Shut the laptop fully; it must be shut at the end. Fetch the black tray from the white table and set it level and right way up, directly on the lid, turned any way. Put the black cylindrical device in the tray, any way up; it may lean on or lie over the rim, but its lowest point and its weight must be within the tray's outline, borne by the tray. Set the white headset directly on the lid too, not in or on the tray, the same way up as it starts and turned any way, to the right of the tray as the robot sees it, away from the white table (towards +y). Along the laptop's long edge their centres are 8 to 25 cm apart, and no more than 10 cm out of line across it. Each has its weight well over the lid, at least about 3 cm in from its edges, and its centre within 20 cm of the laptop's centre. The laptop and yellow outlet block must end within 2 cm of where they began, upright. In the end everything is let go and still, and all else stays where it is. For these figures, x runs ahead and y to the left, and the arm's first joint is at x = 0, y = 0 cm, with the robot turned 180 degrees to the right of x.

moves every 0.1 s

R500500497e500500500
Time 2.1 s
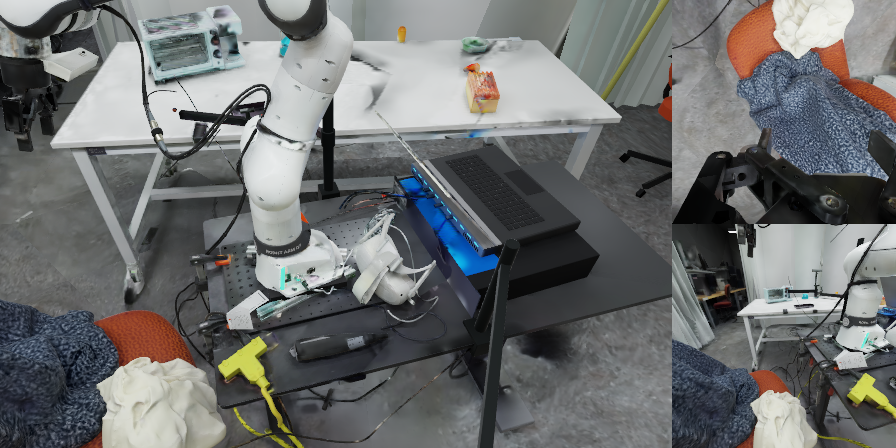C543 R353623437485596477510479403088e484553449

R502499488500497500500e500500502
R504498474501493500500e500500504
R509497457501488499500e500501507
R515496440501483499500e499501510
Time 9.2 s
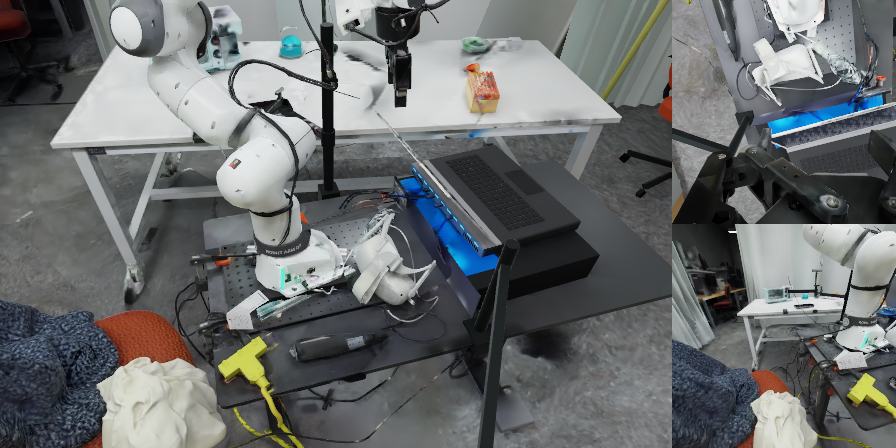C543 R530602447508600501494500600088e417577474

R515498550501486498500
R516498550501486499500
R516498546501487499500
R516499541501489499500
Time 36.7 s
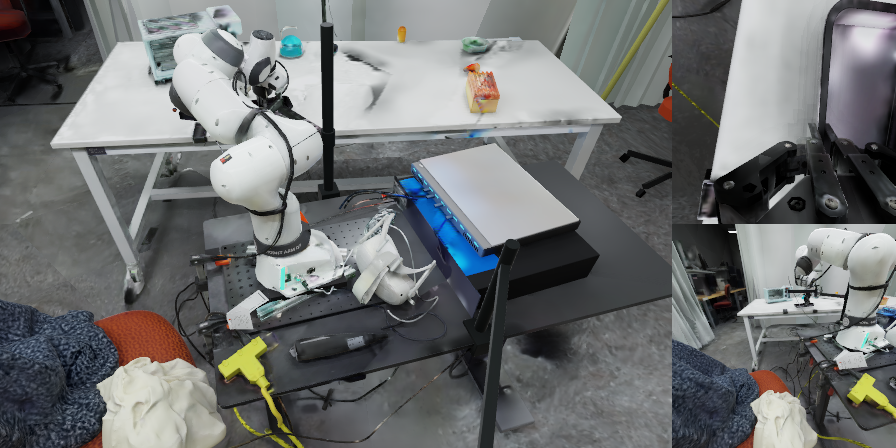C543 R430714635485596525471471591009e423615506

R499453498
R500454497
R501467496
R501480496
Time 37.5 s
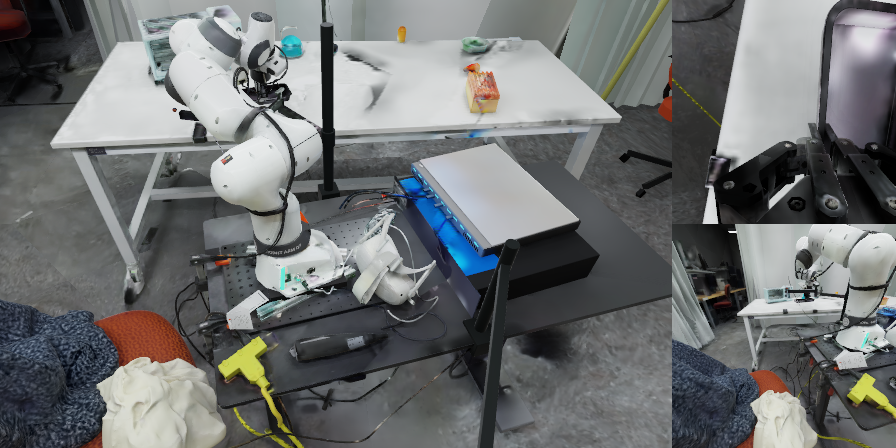C543 R430702634485596524470472591009e423608504

R500496501
R499496501
R499498501
R499499502
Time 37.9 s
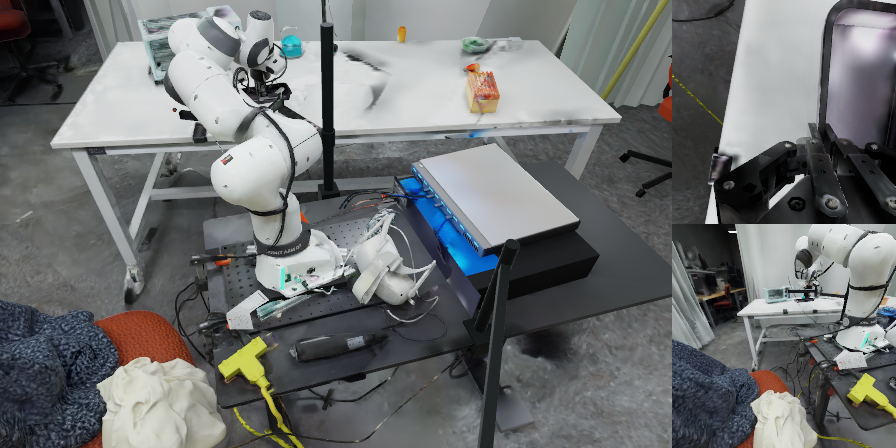C543 R430701634486596524470473592009e422608504

hold
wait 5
R515484498
R529467494
R541452490
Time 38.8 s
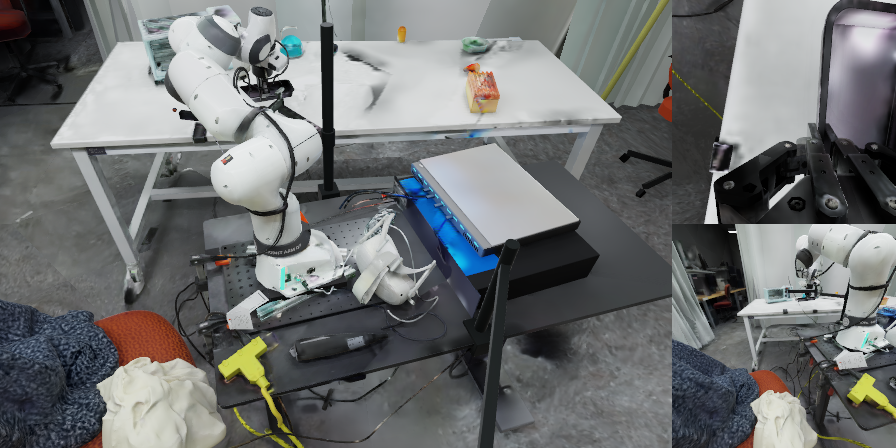C543 R434697635488596524471473592009e423606503

R545443486
R545441481500498503492
R544443478500498504492
R545448475500497504492
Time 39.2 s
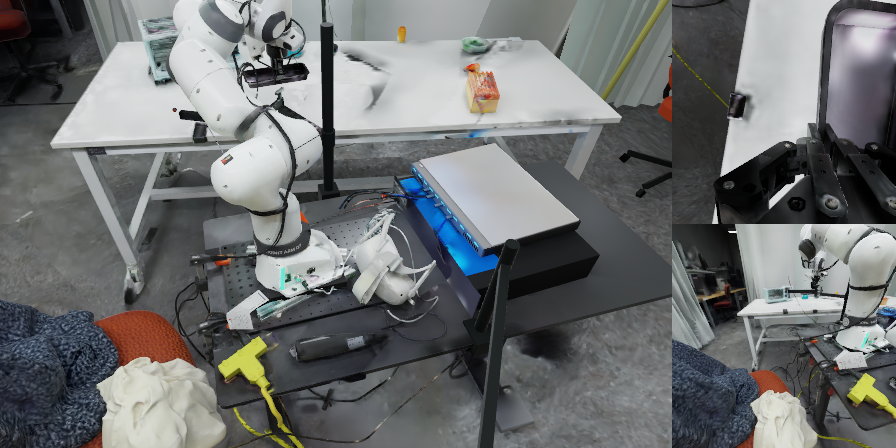C543 R449679632488596525472473592009e427596501

R545452474500497503492
R547457471500497503492
R548460470500497502492
R544468470500497503492
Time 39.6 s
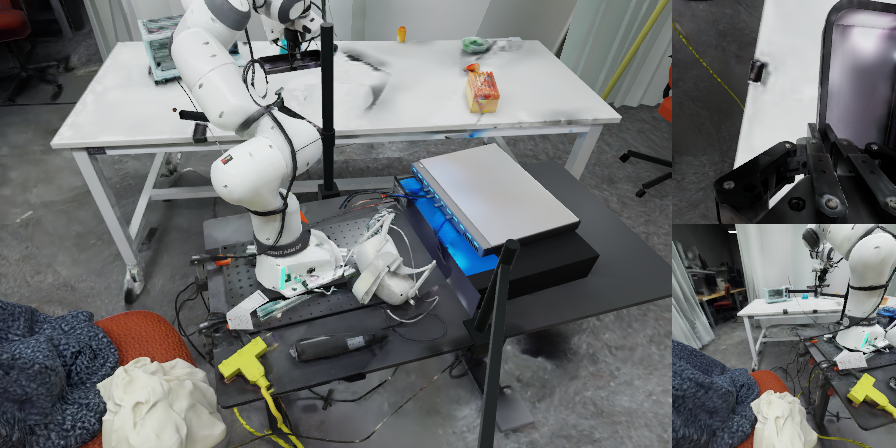C543 R465665626488596525472473592009e432587498

R539474471500497503492
R534480473500497503492
R533484473501497502492
R533487473501497502492
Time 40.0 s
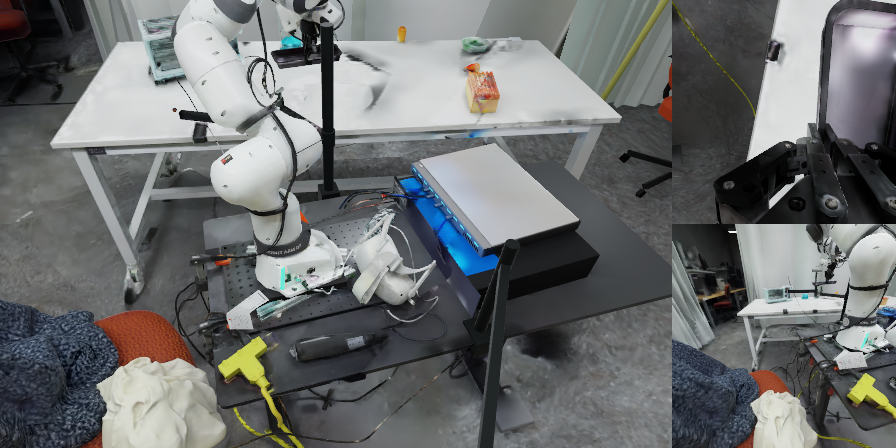C543 R478657620487596524472473592009e436581495

R533488473501497502492e508483488
R534490471501496502492e508484488
R534491471501496502492
R533493471501497502492
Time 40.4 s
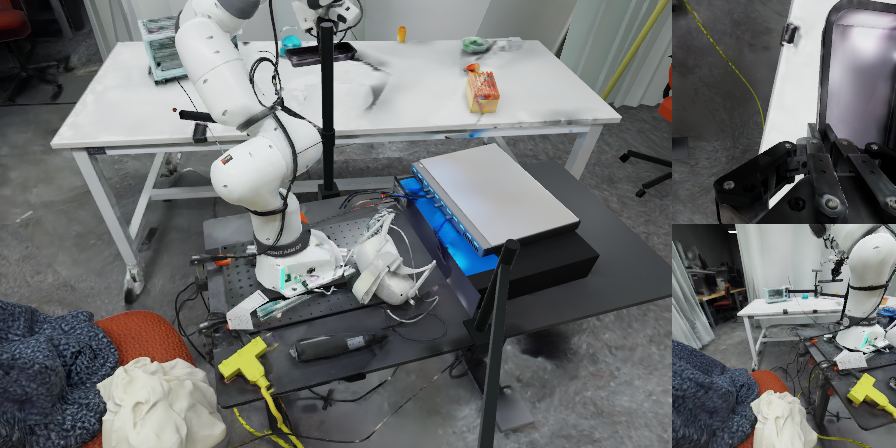C543 R491654612487596524472473592009e439577493

R533495471501497502492
R534497470501497502492
R534498470501496502492
R534499470501496502492
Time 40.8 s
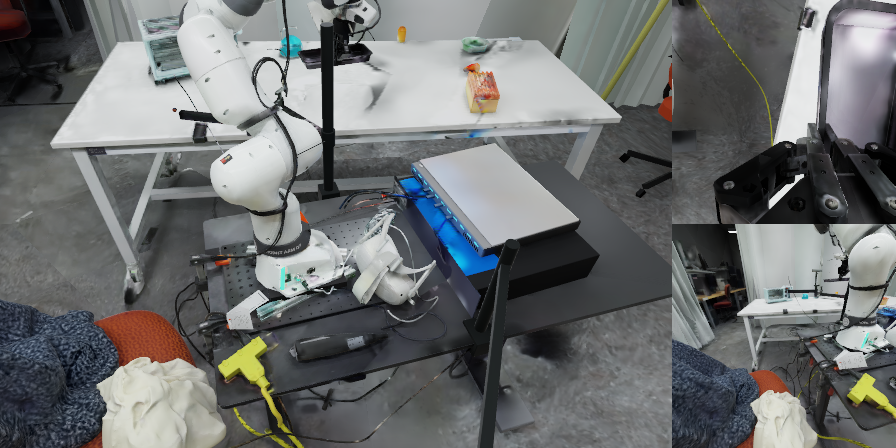C543 R503652604487596524471473592009e442574491

R534499470502496502492
R533500471502497502492
R533500470502497502492
R533501470502497502492
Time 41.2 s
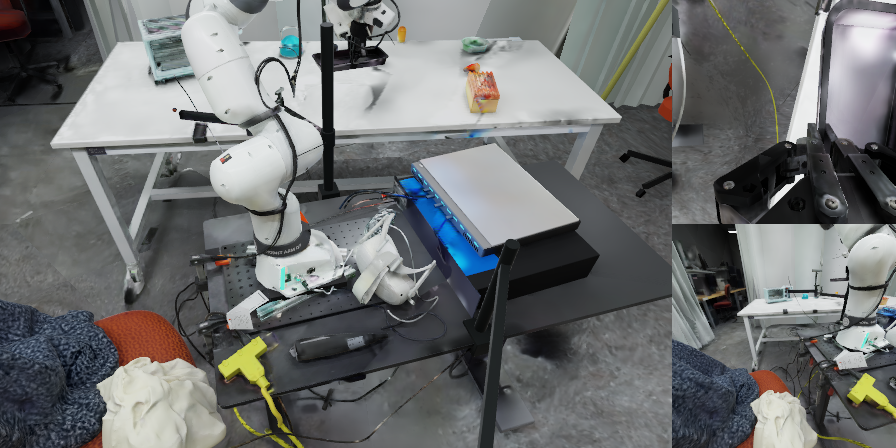C543 R516651596486596524472473592009e446571490

R532502470502496502492
R531503470501496502492
R531504469501496502492
R531504470502497501492
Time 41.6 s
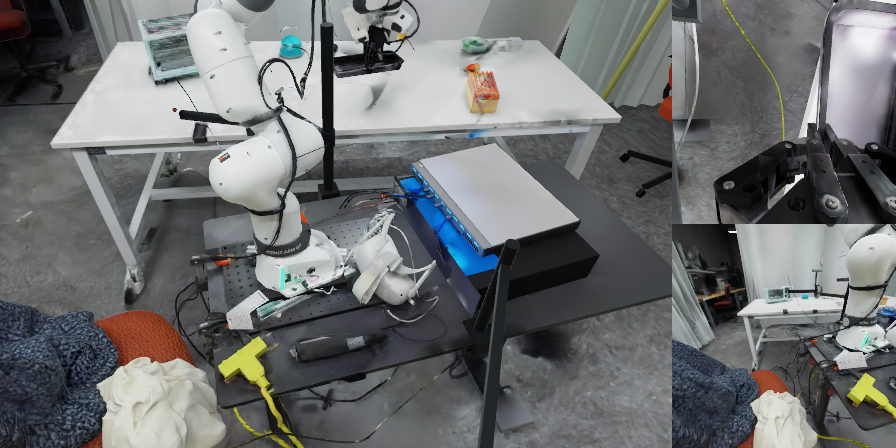C543 R527652587486596524471473592009e450569489

R531505469502497501492
R531506469502497501492
R530506469502496501492
R530507469502496501492
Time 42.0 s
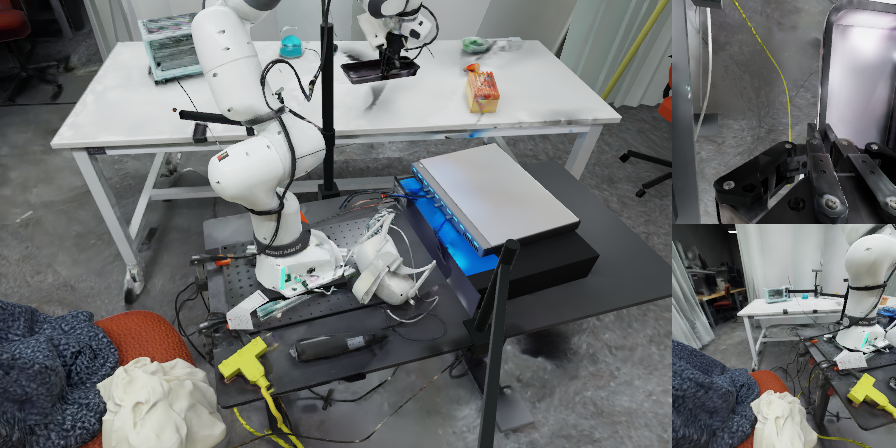C543 R539653578486596524471472592009e455568488

R530508468502496501492
R529509468502497502492
R528510468502497502492e514498499
R528511468502497501492e514498500
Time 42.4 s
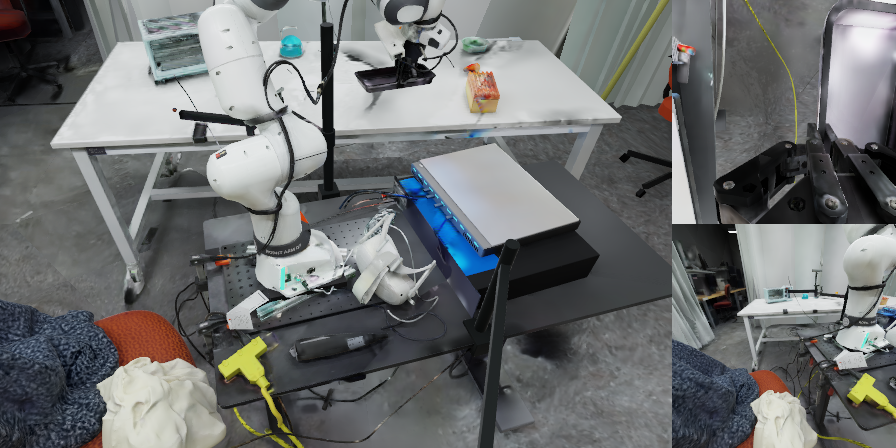C543 R549655567485596525471472592009e459567488

R527511469502496501492
R527512469502496501492
R527513468502497501492
R526514469502497501492
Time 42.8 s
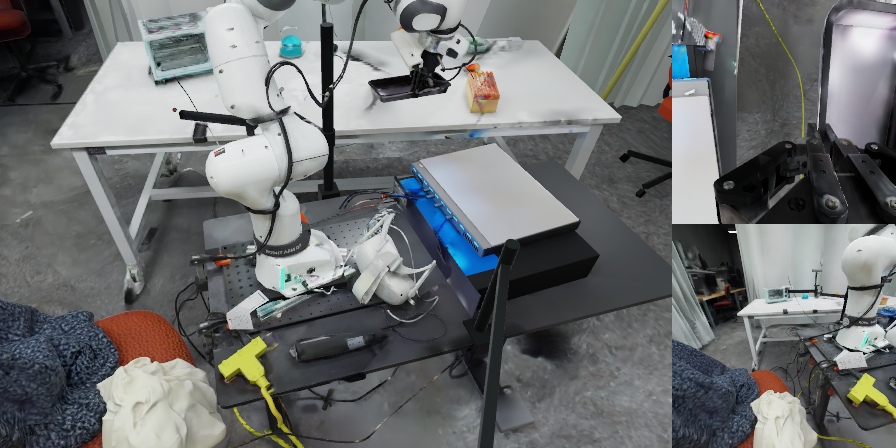C543 R559657557485596524471472591009e464567488

R526516469502497501492
R525517470502496501492
R525517471502496501492
R526517470502497500492
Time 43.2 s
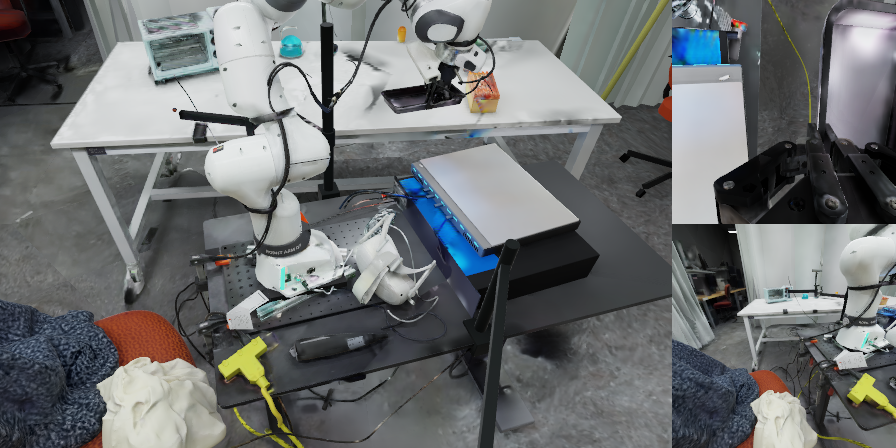C543 R569661546484596525471472591009e470567489

R527517470502497500492
R527517471502497500492
R528518471502497500492
R529518471502497500492
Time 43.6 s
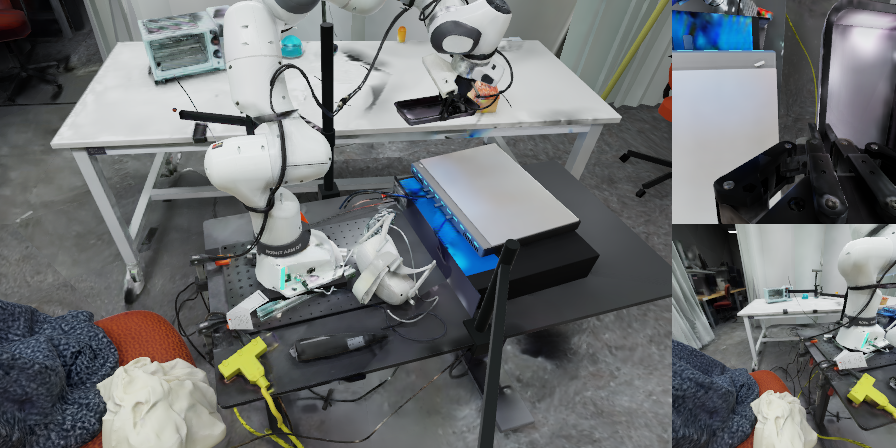C543 R578664535484595525471471591009e476568488

R529517472502497500492
R531517472501497500492
R532517473501497500492
R533518474501497499492
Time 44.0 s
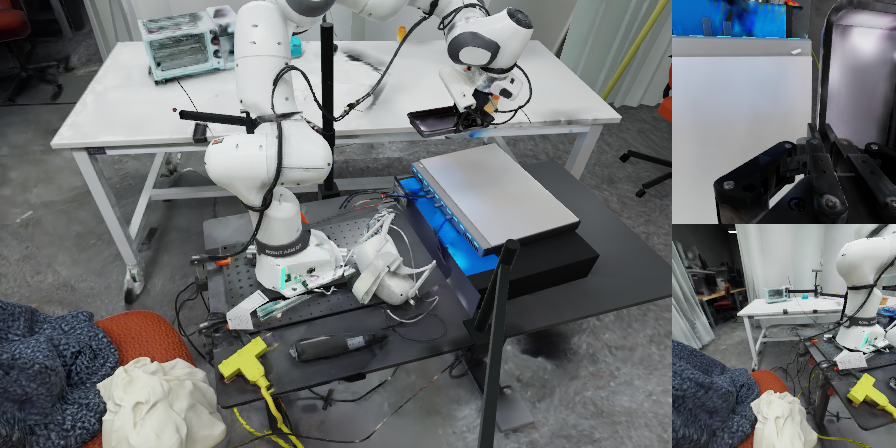C543 R586667524483595526471470591009e484569488

R534519474501497499492
R534520475501497499492
R534520475501497499492
R535521475501497499492
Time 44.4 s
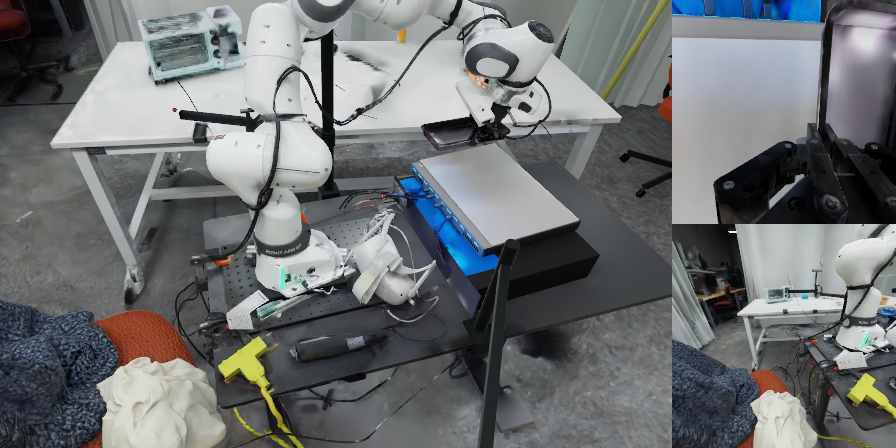C543 R595671514483595526470470591009e492572489

R536522475501497499492
R536522476501497499492
R528530484501497499492
R520536492501497500492
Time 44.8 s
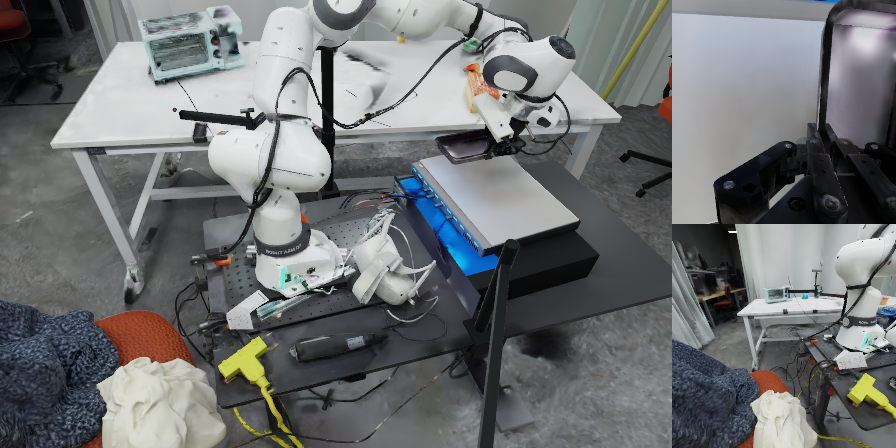C543 R604676504483595526470470591009e500577489

R513538499501497500492e518528516
R510536503501497499492
R509529504501497499492
R507524504501497499492
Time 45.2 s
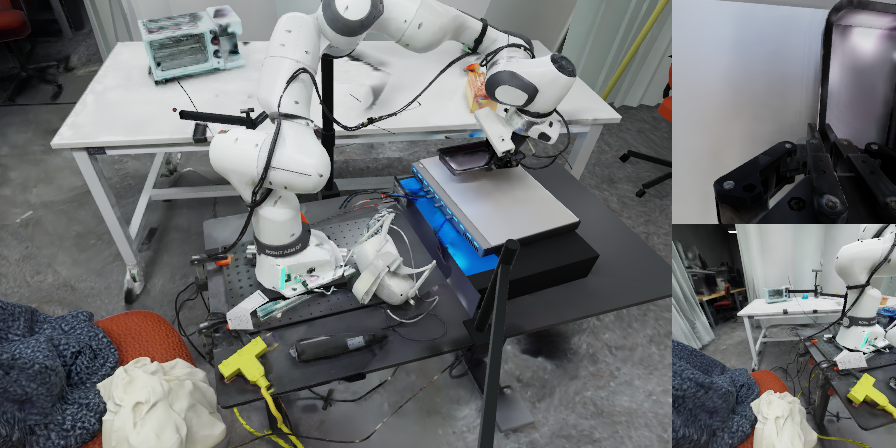C543 R605684503482595525470470591009e504582491

R507520505501498498492
R506518505502498498492
R506515505502498498492
R507515505502498498492
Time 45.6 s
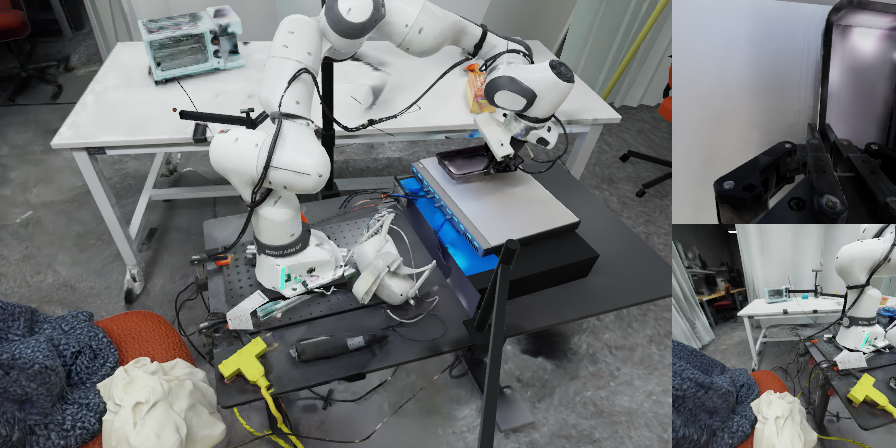C543 R605687503481595525470470591009e505584493

R507515504502498498492
R508516504502498497492
R507515504502498497492
R508514504502499497492
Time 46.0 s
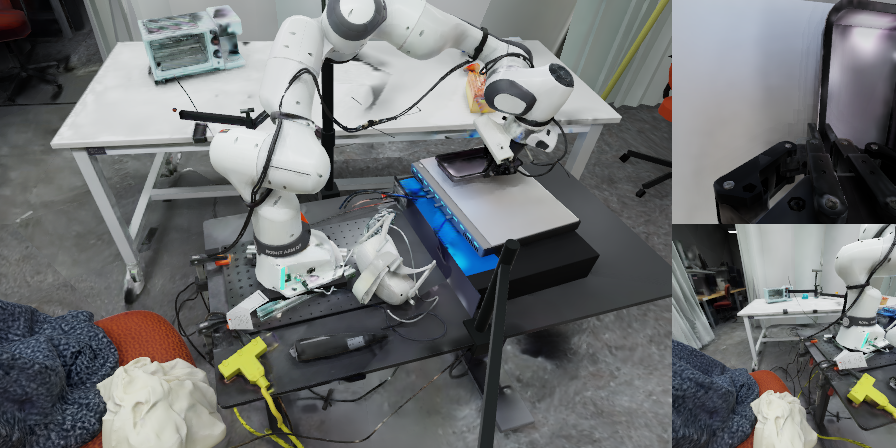C543 R605689503481595525469470590009e505585493

R508512504502499497492
R508511504502499497492
R508509504502499497492
R508509504502499497492
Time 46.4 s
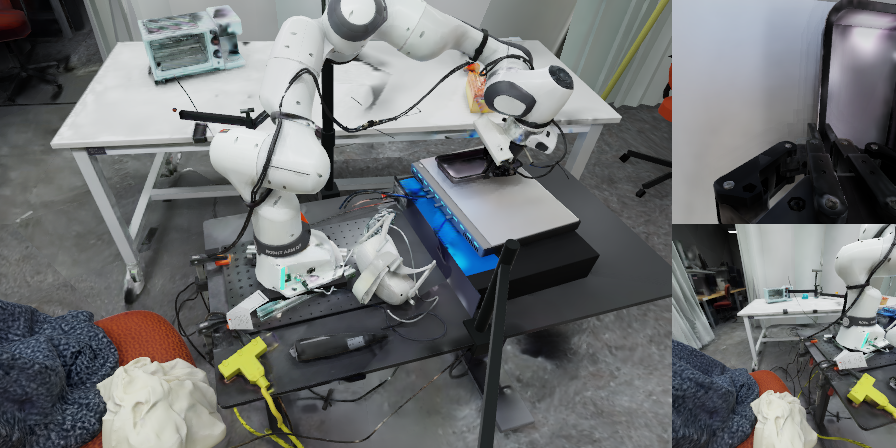C543 R605690503481595526470469590009e506585493

R508508504502498497492
R506508503501499497492
R504506502
R502503501
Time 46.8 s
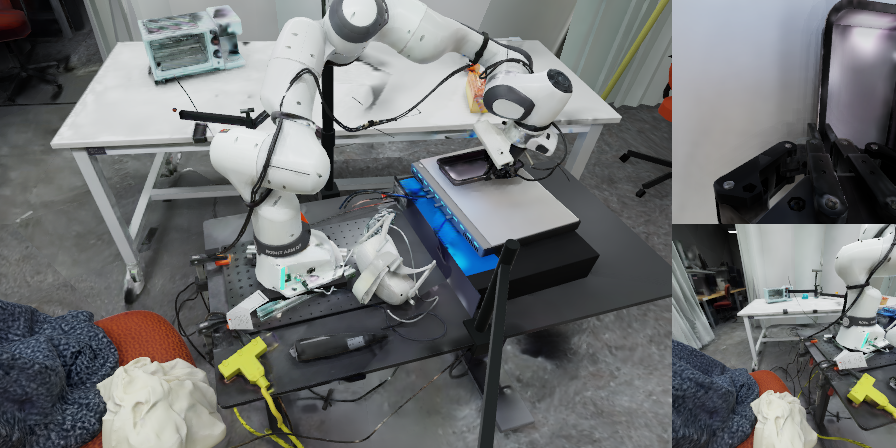C543 R607692504483595527468469590009e506586494

hold
hold
hold
R499499500500500500528
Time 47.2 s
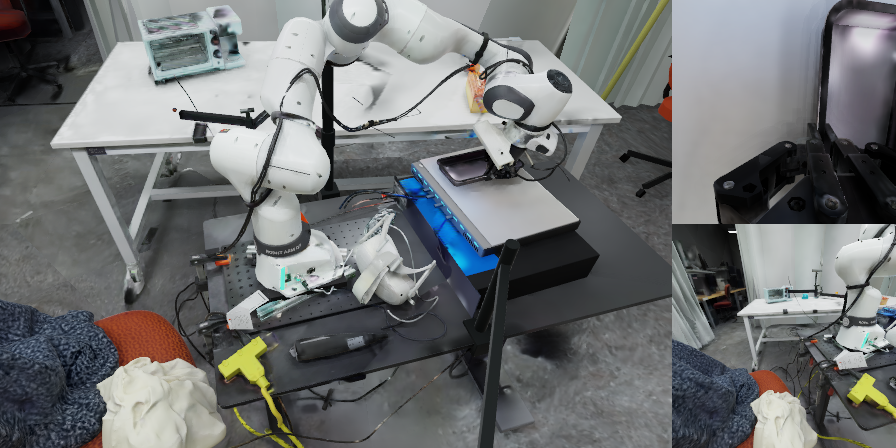C543 R607692504483595527468469589009e506587494

R499499500500500500528
R499499500500500500526
R499500500500500500517
R498500499500500500508
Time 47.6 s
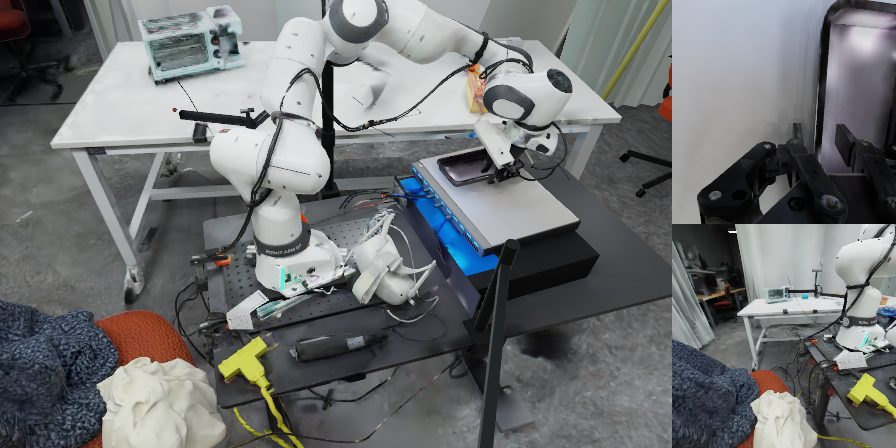C543 R607692504483595527468469589036e506587494

hold
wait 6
R501486496
R503472492
R497463484
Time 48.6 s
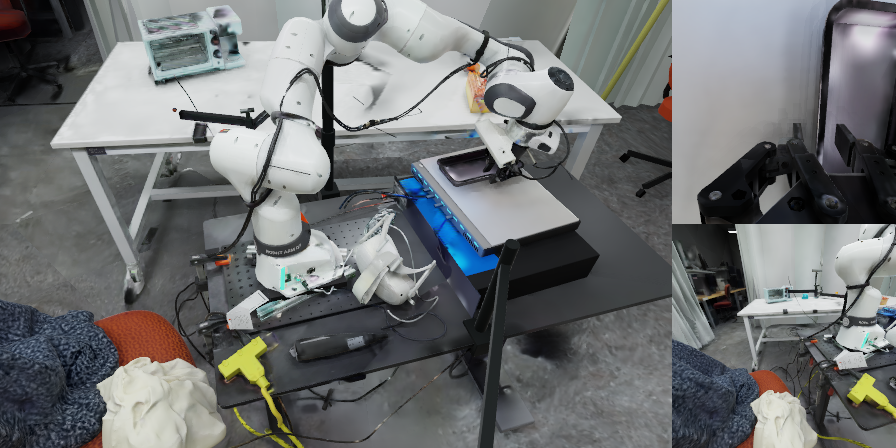C543 R609690503485595526468470590036e506585493

R489458478
R476465473500500503507
R466475470500500503507
R458484469500500503509
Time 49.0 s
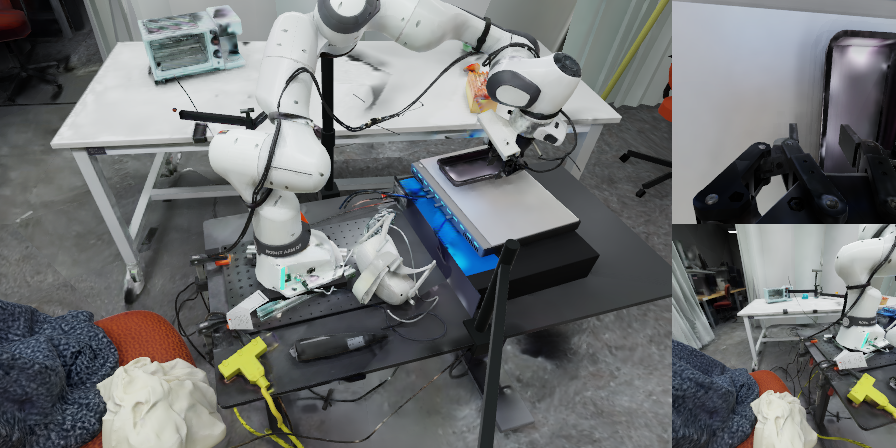C543 R605680495486596526468471590043e501579491

R454490469500500503505
R454492469499500502509
R456493468
R457493468500500501508
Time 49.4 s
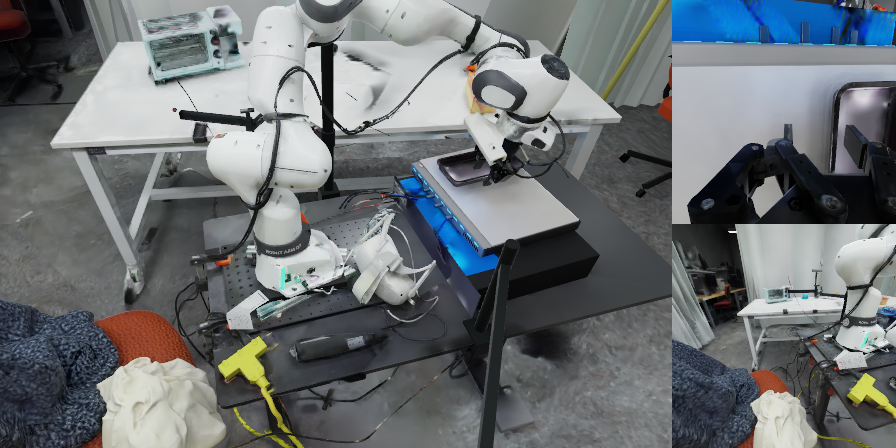C543 R594678485485596525469472591053e493573489

R458493468500501501500
R458493468500501501507e469479486
R458493469e469481487
R459494469499500501508
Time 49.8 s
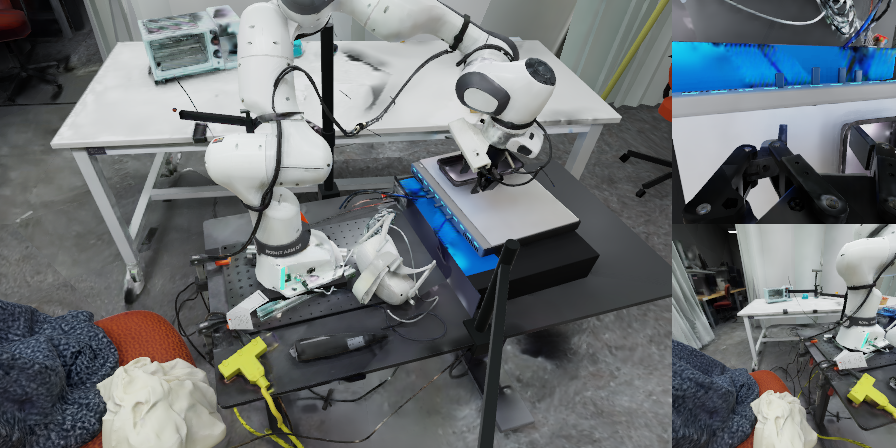C543 R583675475485596525471472591061e485568486

R460495469
R461495468499500500508
R462495468
R462495467498500500507
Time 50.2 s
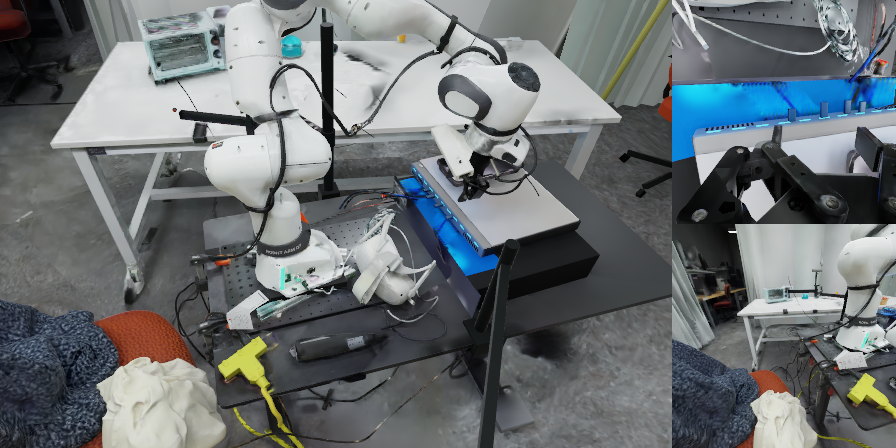C543 R572674466486596526472471592070e476565485

R462495466
R462495465496500501507
R462494464496500501500
R461494463495500501507
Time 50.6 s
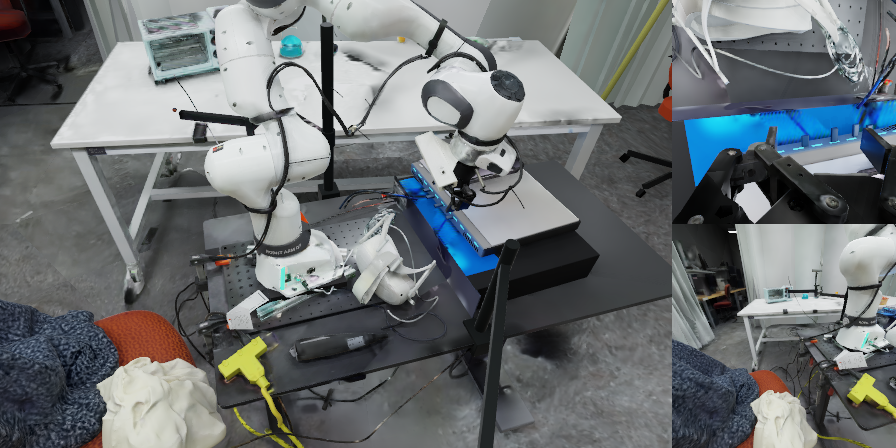C543 R563673456487596526473471592078e470564484

R460493463495500501500
R460493463495500501508
R461493463495500501500e478511514
R462494462496500501505e482510513
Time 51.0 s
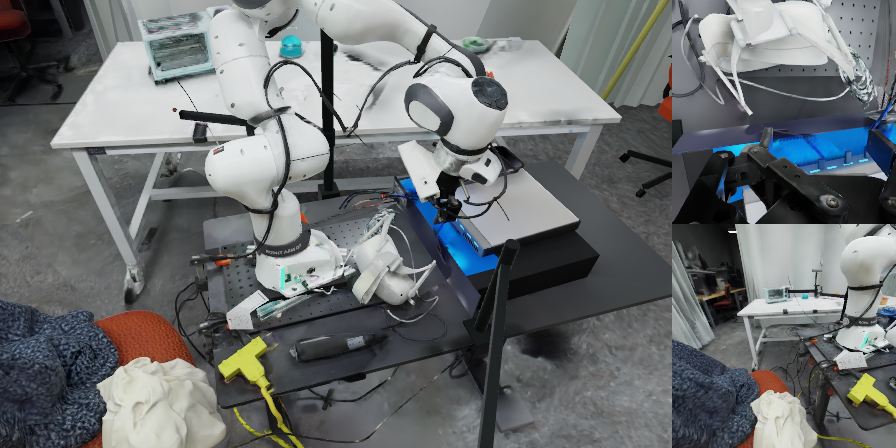C543 R553672445488596525474473593086e465565486

R462494462496500502500
R463495462497500502500
R464495461497500502500
R465496461497501502500
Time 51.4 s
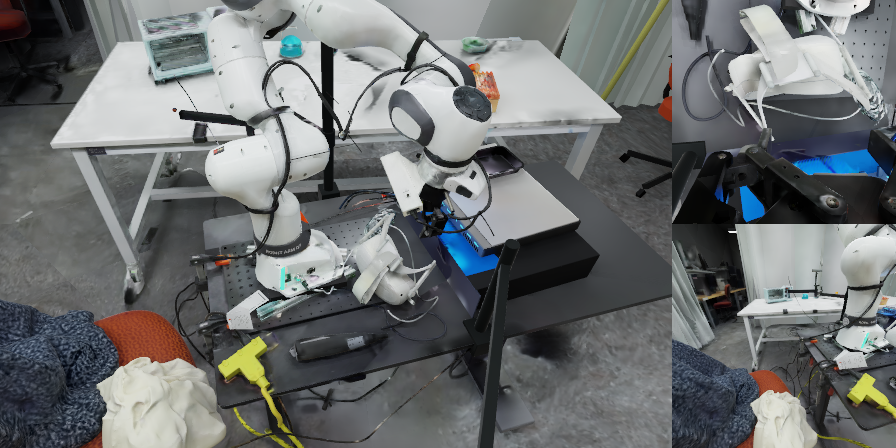C543 R544672434488596523475474593088e463566487

R466496459497501502500
R467497457497501502500
R469498456497501501500
R470498455497501501500
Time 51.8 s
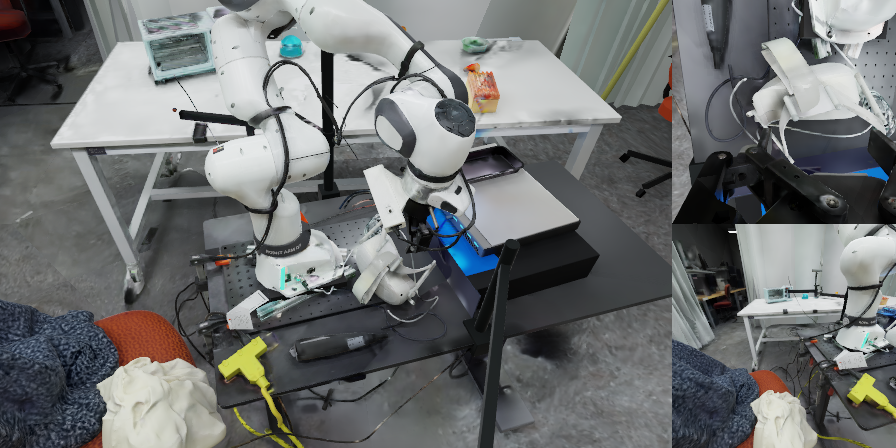C543 R535672423488597523476475594088e464566487

R471499454497501501500
R471500454496501501500
R471502454497501501500
R471505456497501501500
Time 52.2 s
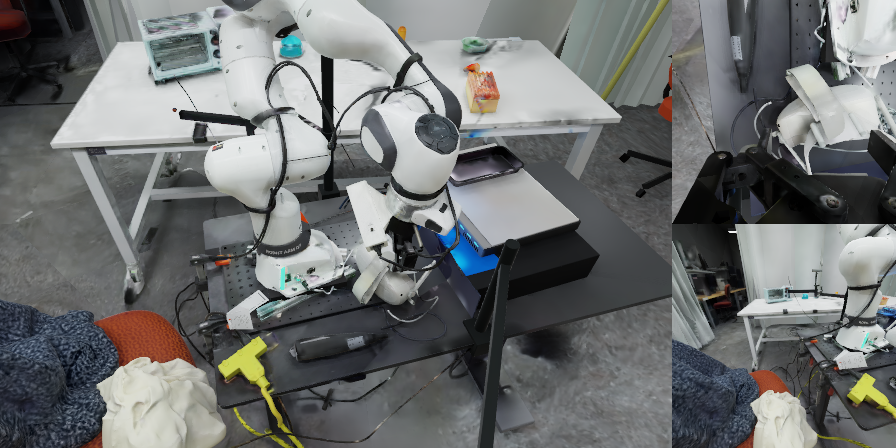C543 R527673411489597521477477595088e467565486

R471508457
R470512460
R470515461499501502500
R470519464
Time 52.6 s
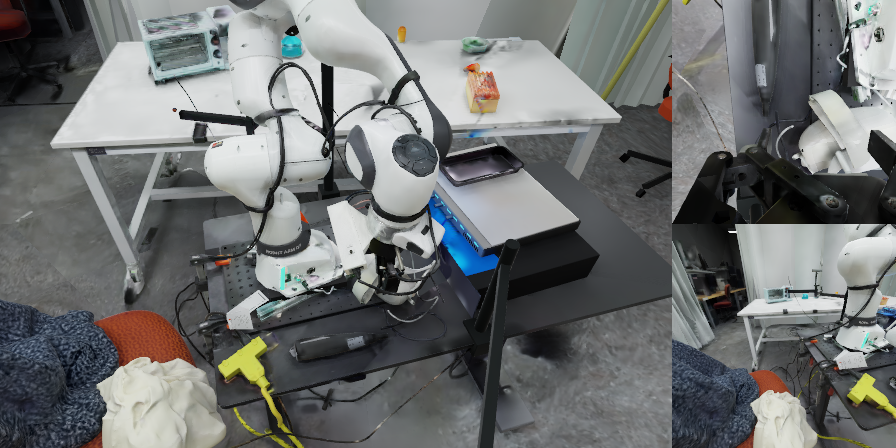C543 R518677400489598519478479595088e472563483

R470521466499501501500
R470524468
R470525470
R471529472500501501500
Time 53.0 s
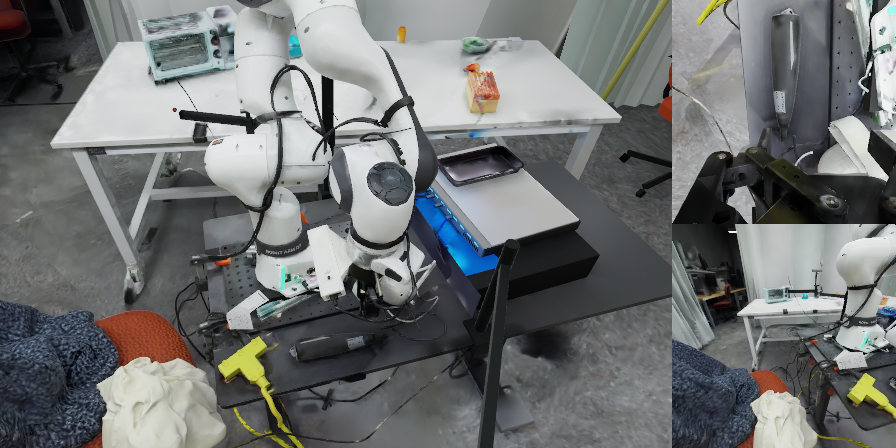C543 R510685391490598517479481596088e477559475

R472531475
R477534481
R483533487
R488530491
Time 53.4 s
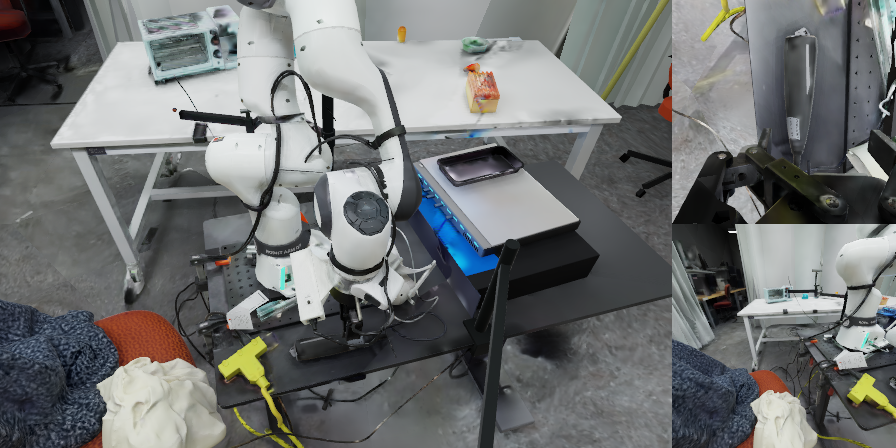C543 R502695386490598517481481596088e480555464

R494520494
R497517496
R498514496
R497513497
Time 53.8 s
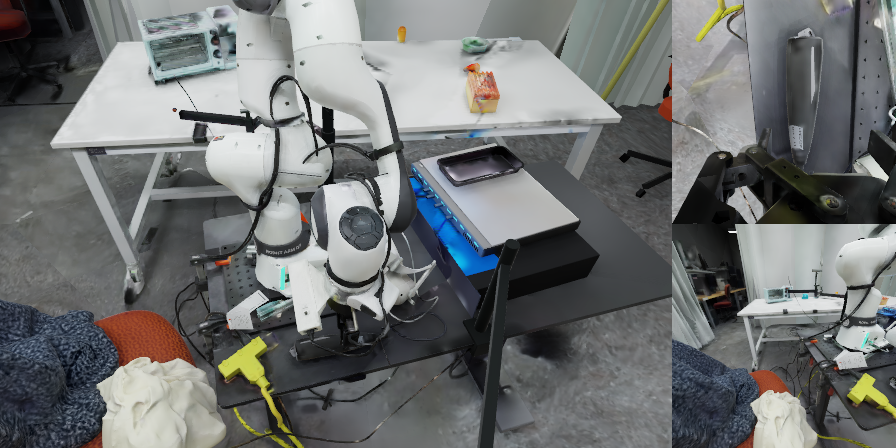C543 R502700387490598518480480596088e481553455

R497512497
R497511497
R498510497
R498510497
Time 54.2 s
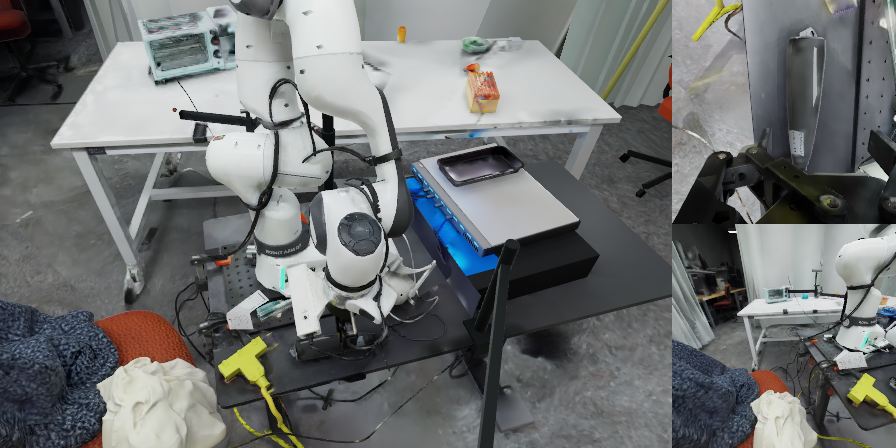C543 R501704387490598518480480596088e481552451

R498509497
R498506496
R499504496
R500501495
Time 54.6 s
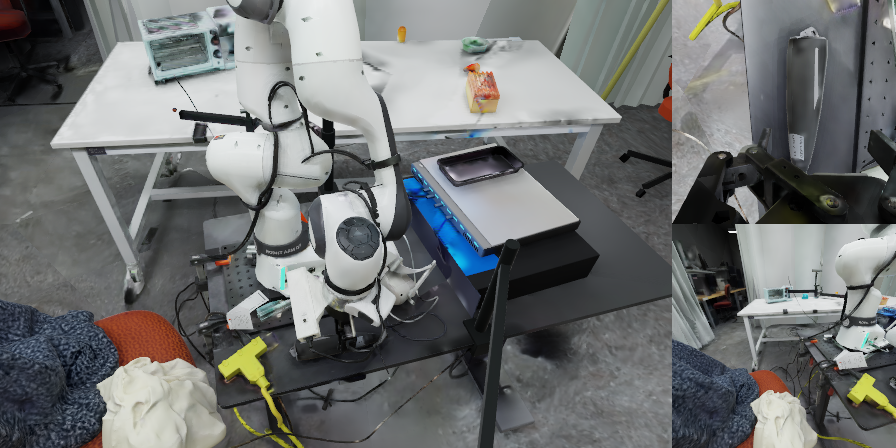C543 R501706387490598519479480596088e482552447

R500500495
R500499495
R499499495
R500499495
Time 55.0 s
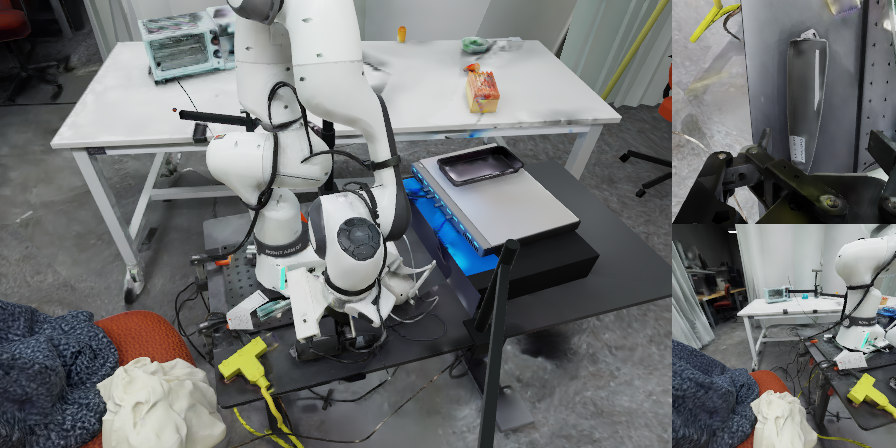C543 R500706387489598518479480596088e482552447

R501499496
R502499497
R502499499
hold
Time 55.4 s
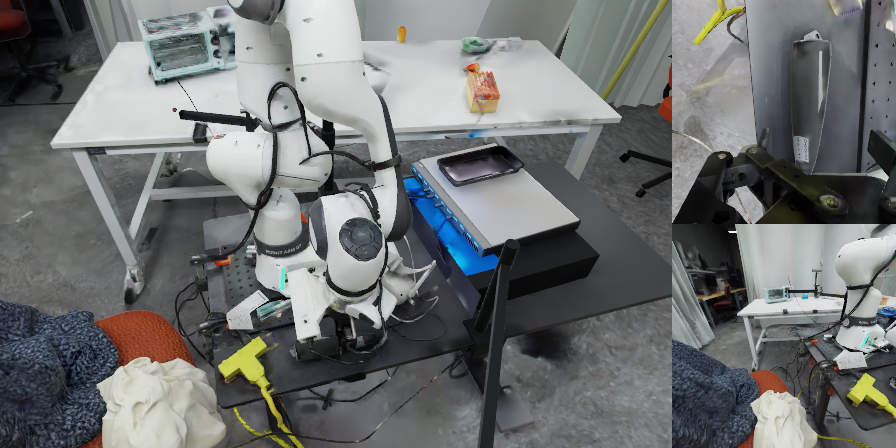C543 R500705386489598518480480596088e482552446

hold
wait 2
R497512501500501500500
R494524502
R493535504
